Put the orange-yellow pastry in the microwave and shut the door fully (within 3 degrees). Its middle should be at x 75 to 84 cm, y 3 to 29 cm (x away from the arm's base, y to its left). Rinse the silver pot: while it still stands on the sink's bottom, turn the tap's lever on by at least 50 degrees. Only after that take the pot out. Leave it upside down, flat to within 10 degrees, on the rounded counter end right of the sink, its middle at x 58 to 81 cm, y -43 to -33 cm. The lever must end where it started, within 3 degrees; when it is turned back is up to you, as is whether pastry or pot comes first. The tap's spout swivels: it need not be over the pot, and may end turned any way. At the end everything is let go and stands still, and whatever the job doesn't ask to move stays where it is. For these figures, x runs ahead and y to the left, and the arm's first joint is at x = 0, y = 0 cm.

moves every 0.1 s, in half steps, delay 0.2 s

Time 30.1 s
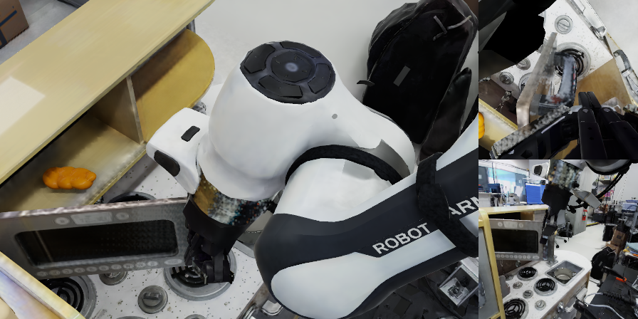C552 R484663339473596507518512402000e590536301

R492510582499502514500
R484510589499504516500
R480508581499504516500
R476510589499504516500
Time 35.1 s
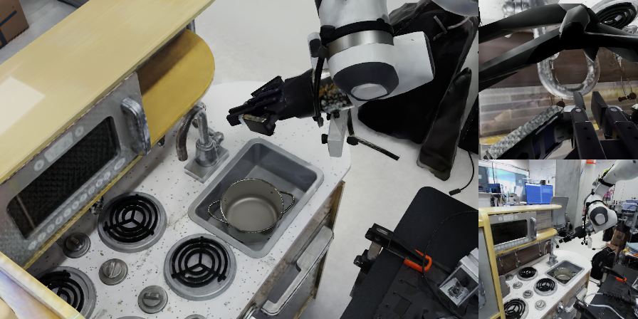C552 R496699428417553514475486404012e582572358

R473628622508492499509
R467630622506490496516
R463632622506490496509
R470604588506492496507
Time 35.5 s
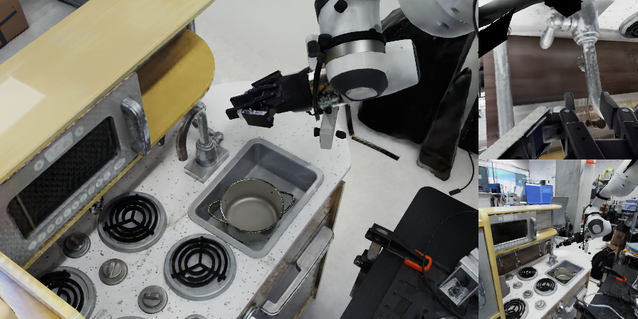C552 R495712445414549515476488404030e580591366

R476576552506494496500
R482550523504496494500
R487530509502498494500
R492520503502498494500
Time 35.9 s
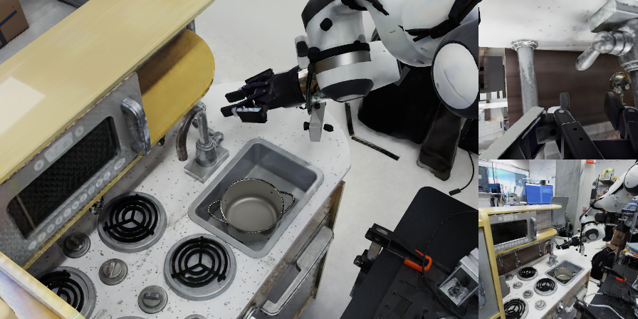C552 R492724457413548513479489403038e577611369

R496518500503498492500
R498518496500498494500
R500516494
R502512496
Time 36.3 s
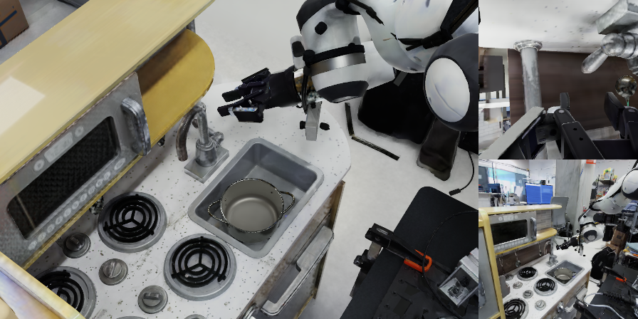C552 R490725459414548513480491402038e576614369

R506508498
R506502500
R504498502
R502496502
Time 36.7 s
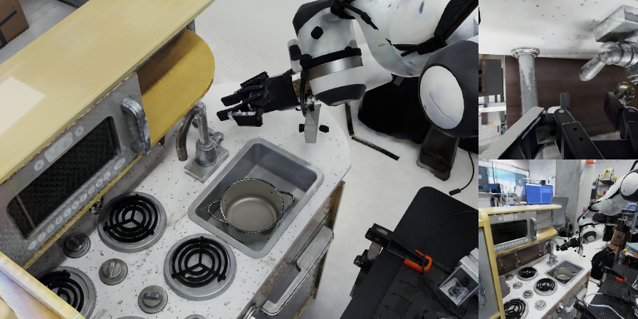C552 R490727458414550512481491402038e575616369

R502496502
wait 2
R480508497
R456518495
R440528492
R432534491
R438536494
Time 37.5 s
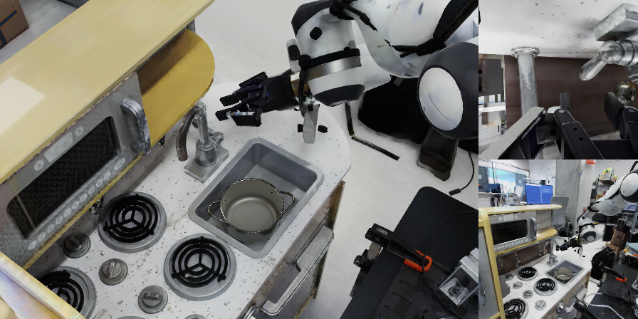C552 R488727458414550512480490402038e574617368

R450536499
R464532503502500498500
R473528508
R481524509
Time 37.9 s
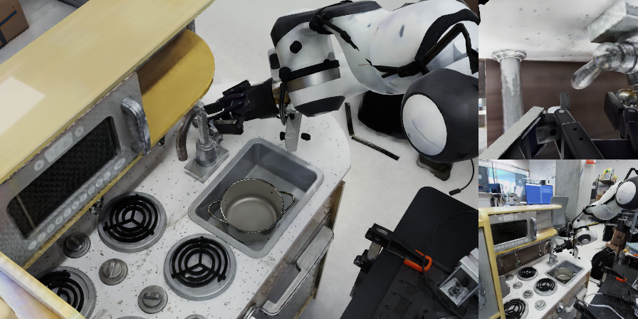C552 R480731456414550512481490402038e571623366

R483524507
R486524505
R486526503
R488526503
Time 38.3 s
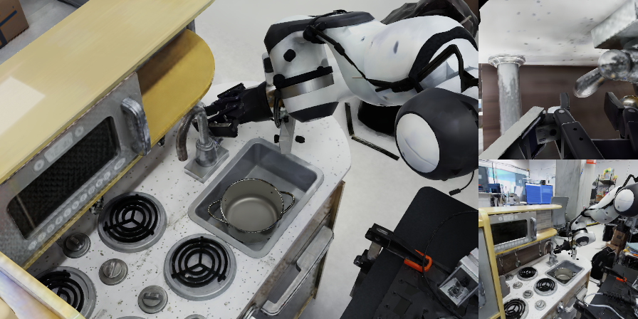C552 R478734456414550512481490402038e570629365

R490522503
R492516501
R492512499
R492510497
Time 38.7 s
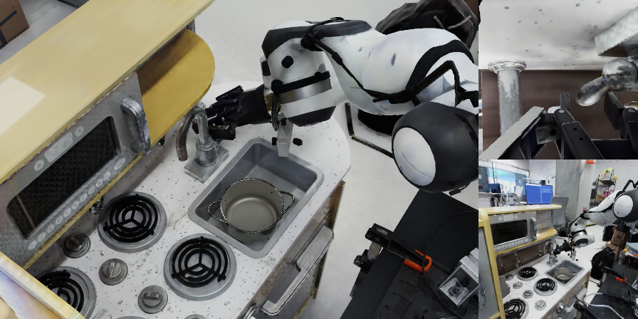C552 R477736457414549512480490402038e570633364

R492510497502500496462
R494510496502500496462
R494510496502500498464
R500506500502500498474
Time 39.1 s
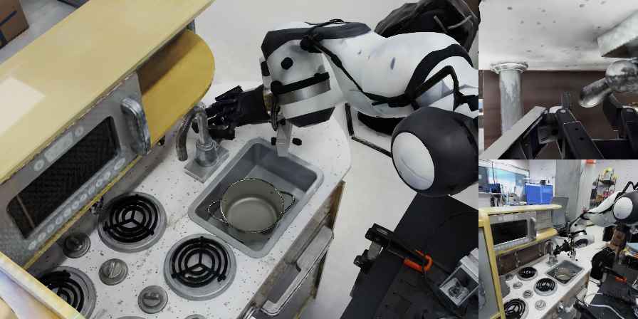C552 R477736457414550512480490402031e570634363

R500506502502500498475
R500506502502500498475
R500506502502500498475
R500506502
R500506502
R500506502
R500506502
R500506502
R500506502
R500506502
R500506502
R500506502
R500506502
R500506502
R500506502
R504490498
R510474495
R519460489
R527446484
R540440477
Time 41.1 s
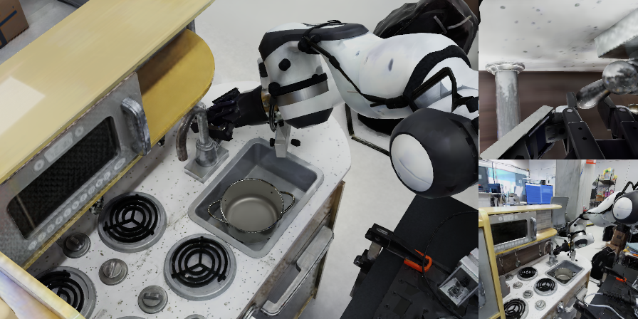C552 R476736457414550512480490402025e569633363

R550438467
R559448462
R563458460
R563468460
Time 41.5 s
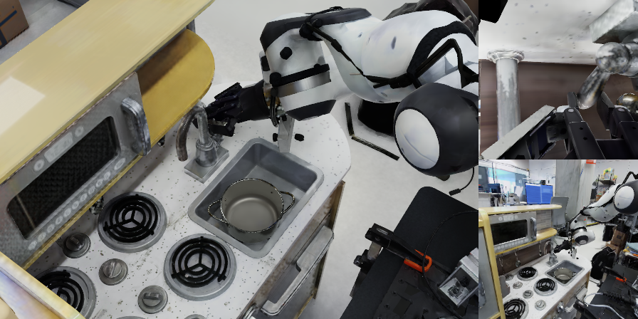C552 R478732456415551512480491402023e569625365

R555478464
R553486466
R551490465
R551494465
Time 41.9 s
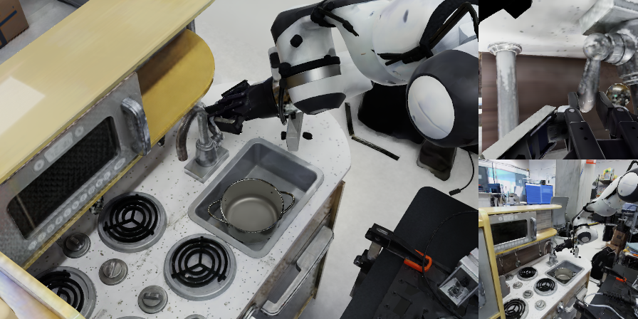C552 R482728453415551513480491402021e571616367

R553498466
R553500464
R553502466
R548504467
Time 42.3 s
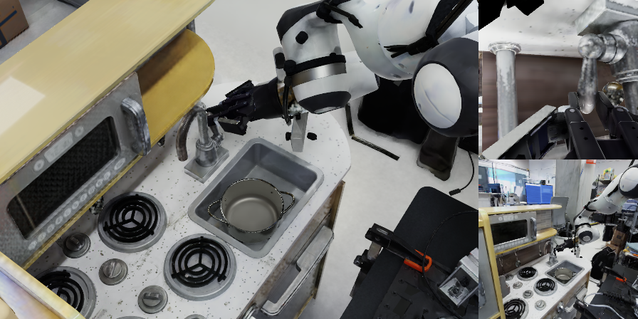C552 R484727452415550513481492402021e572613367

R544504471
R540506473
R538506475
R538506475
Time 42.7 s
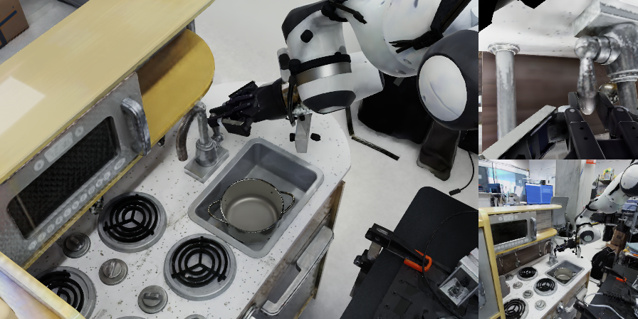C552 R485727451414550512481492402021e573612368

R536506474
R536506474
R536506474
R536506476
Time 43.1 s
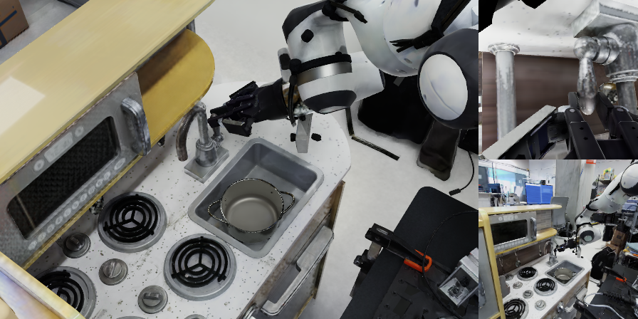C552 R485727451414550512481492402021e573611368

R523504484498502500514
R511500493498502500505
R514494495498502500515
R516486499500502500509
R528476496500502502508
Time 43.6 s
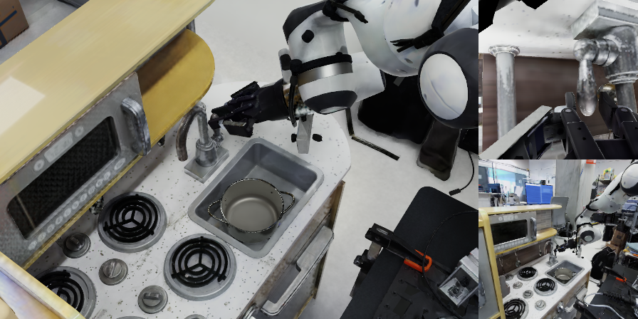C552 R486727451415551512481492402028e573611368

R539466493
R543466485502500502491
R542468477504498502491
R530478468508496501478
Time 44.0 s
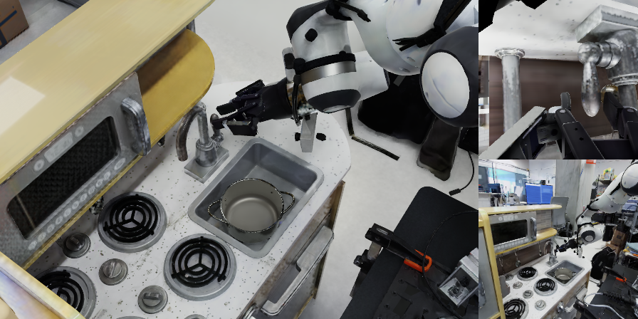C552 R489727452415551513480492402036e574610368

R521488461512496501486
R513496459514496503473
R509500461516496503481
R506494468514498503486
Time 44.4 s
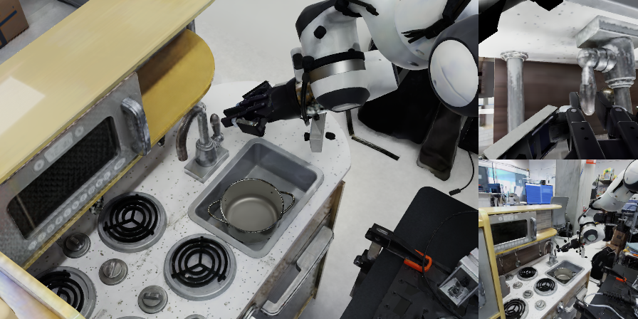C552 R492727451416552513481494402016e575608368

R506486476510500503491
R505480484508500505500
R505476488506502504500
R505476490506502504500
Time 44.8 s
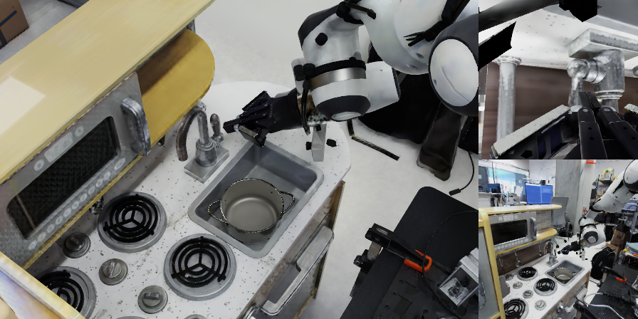C552 R493730448416552514483498402000e575607368

R505476490504502504500
R492478497
R479486507
R465494514
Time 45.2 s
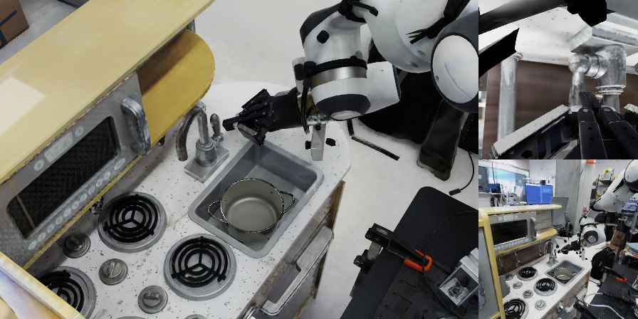C552 R492728448415550515482499402000e576606368

R455502519
R448514524
R444528528
R444544528
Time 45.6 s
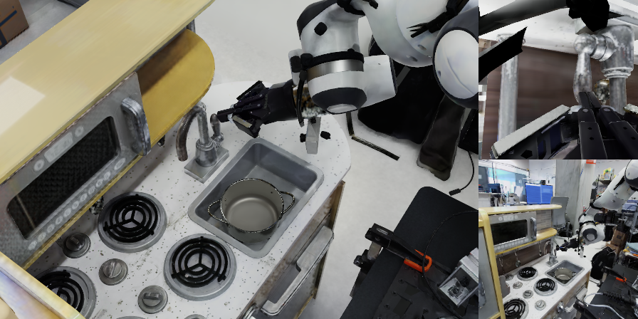C552 R489723450414549516482501402000e575606368

R448556526496498496500
R460558521498498494500
R469560520498498494500
R473556518498496494500
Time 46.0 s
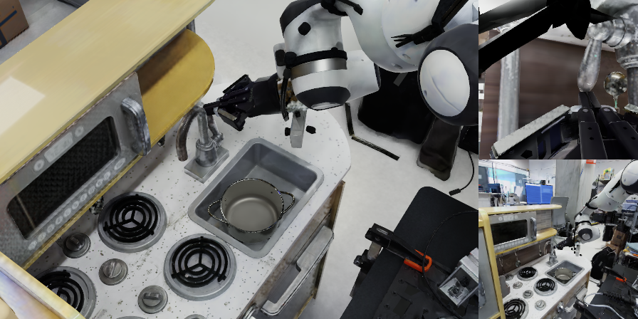C552 R482723454414548517481501402000e572611367

R477552516498496494500
R477550512498496494500
R479548509498496496500
R480548505498496496500
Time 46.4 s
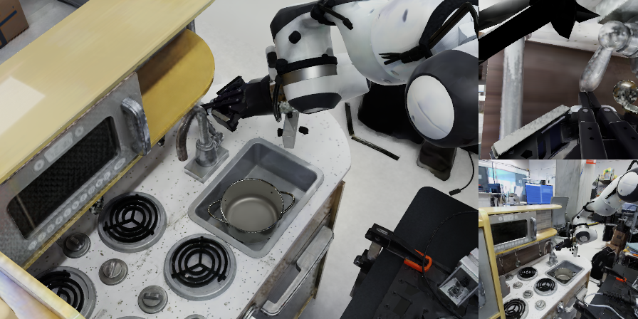C552 R479726456414548517481501402000e570618366

R482550503498496494500
R484546501496496494500
R486542499496496494500
R486536495496496494500
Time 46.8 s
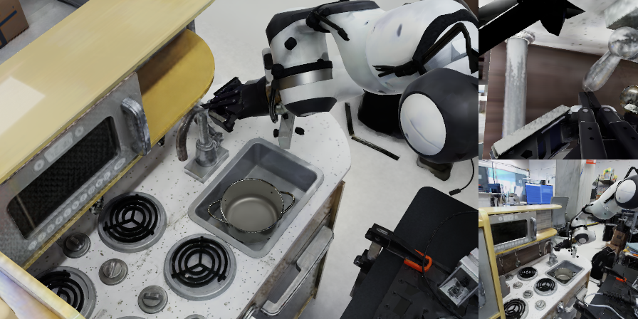C552 R478729458414548518480501402000e570623366

R488532493498496494500
R491532491498496494500
R493530491498496494500
R495530492498496494500
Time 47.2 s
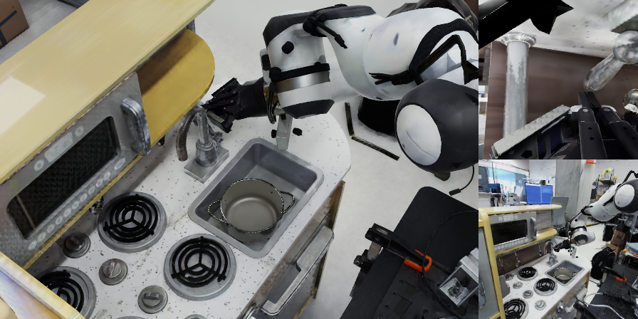C552 R477730459414548518480501402000e569626365

R494526494498496496500
R494516500
R496512498
R500512496
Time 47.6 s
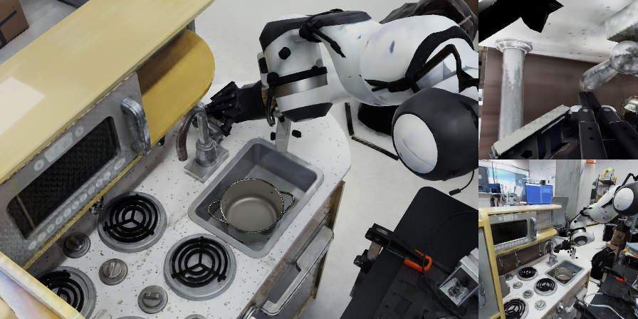C552 R476732458415549516482500402000e568628364

R504512496
R508510497
R508510497
R510510495
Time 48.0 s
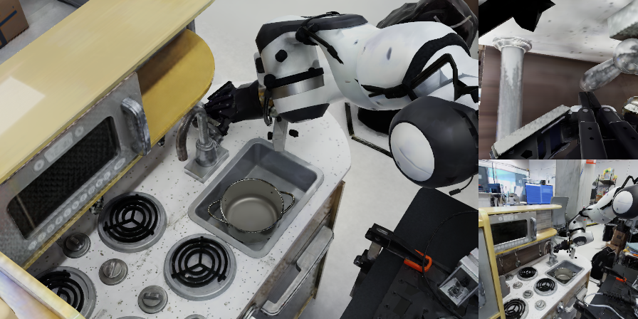C552 R475732458415549516482501402000e568630364

R510510495
R519494493
R529478490
R545462487
R559448484
R588436480500500498514
R608426475500500500513
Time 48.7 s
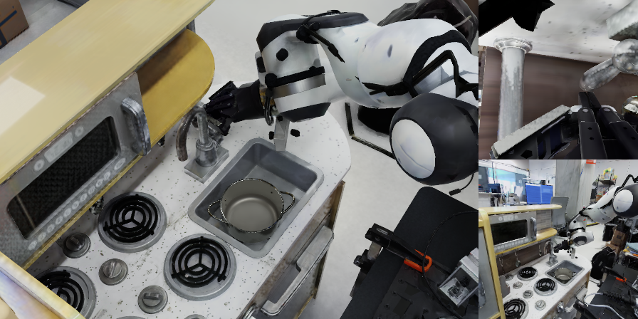C552 R476732458415550516482500402000e569627364

R620418468500498504522
R627410461500498506513
R591420458501498508510
R555432458501498508500
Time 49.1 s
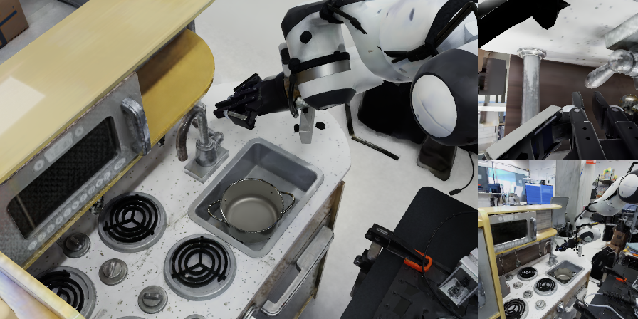C552 R490729459417553516481500402017e573616368

R519446459501498508500
R499454462501496508500
R492460469503498508500
R494460476503498508500
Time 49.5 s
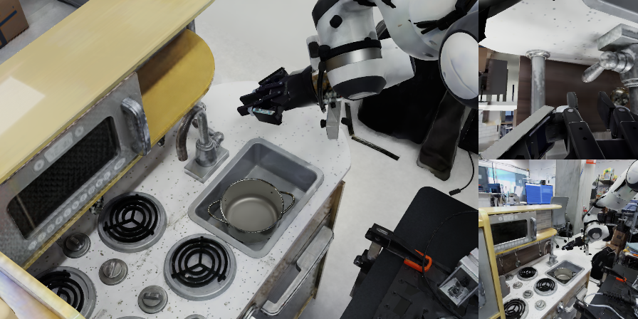C552 R500724457417553516481499402024e578606369

R497466480504498506500
R503476482
R507490482
R509504485
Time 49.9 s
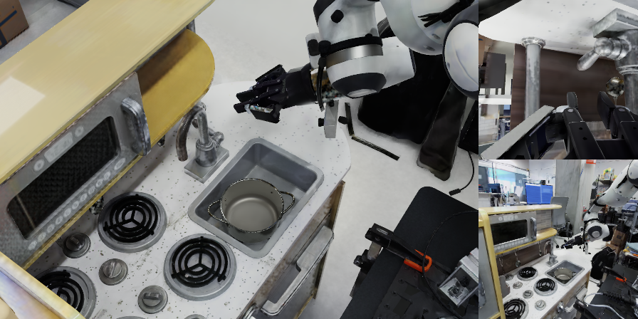C552 R498719456415550516482501402024e579602369

R507510490
R504510496
R500508504
R498504506
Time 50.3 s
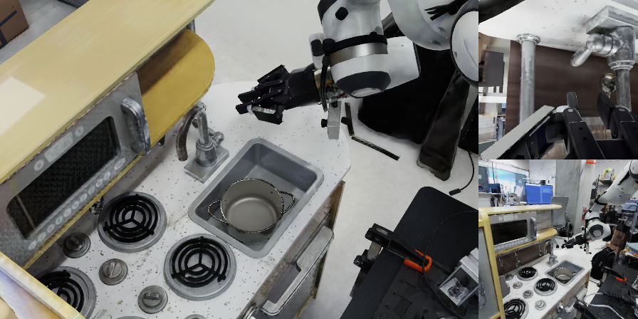C552 R500719453415550515483500402024e579599369

R495502508
R495502508
R495502508
R497504508
R497504508
R498506506
R498508504
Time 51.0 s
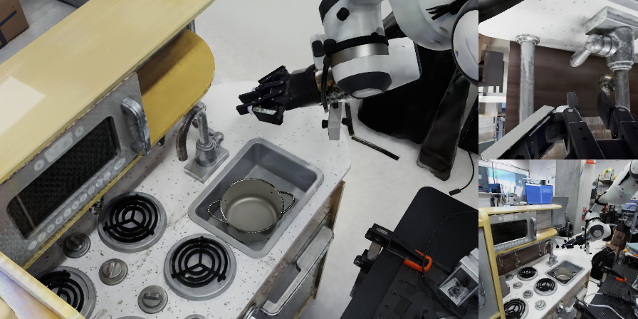C552 R500719453415550515483500402024e580600369

R498508502
R498506500
R498504500
hold
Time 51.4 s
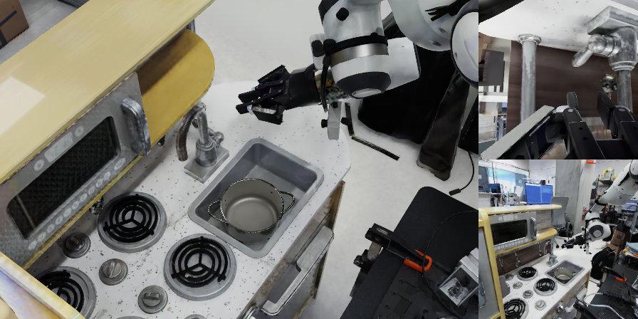C552 R500719454415550515482500402024e580600369

hold
hold
hold
hold
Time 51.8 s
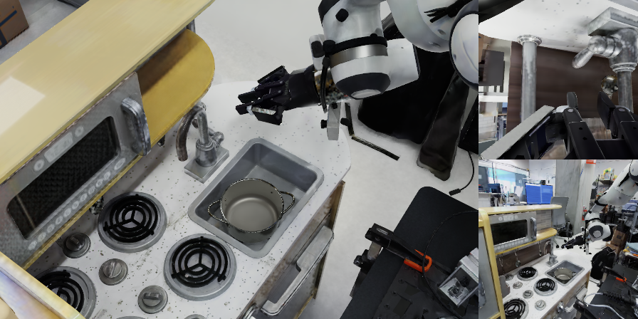C552 R499719454415550515482500402024e580601369

hold
R502502496e498498500
R505506492496500496500e500496500
R509512487492498493500e502496500
R514520477489496489500e502496500
R520530467485494485500e504496500
R527538460481492481500e506494500
R531542454480492477500e510492503
R538544448478492474500e512490503
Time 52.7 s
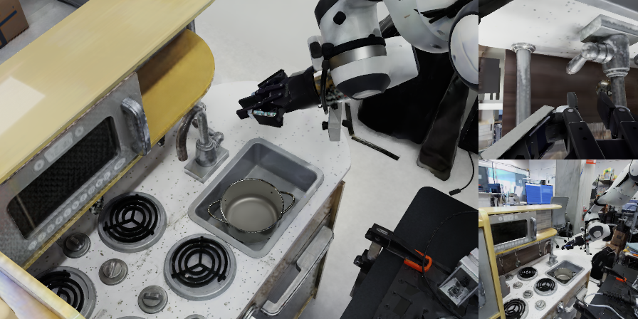C552 R500722452416554511484496401024e579601369

R542544447476492472500e516488503
R548542447476494470500e518488503
R554542448478494468500e520486505
R556540450478496466500e522486506
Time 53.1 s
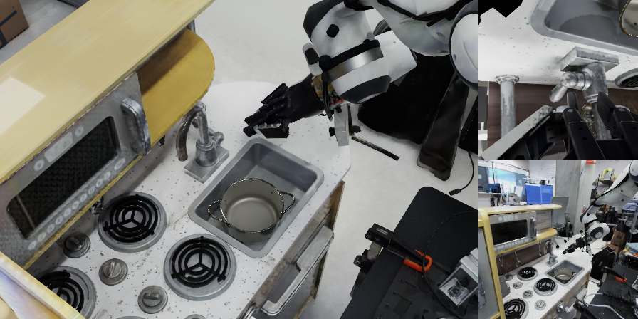C552 R504729445423564501488487402024e580601369

R557538452480496465500e522484506
R557532456483496463500e522484504
R555528460487498463500e522482504
R553524466491498463500e524480504
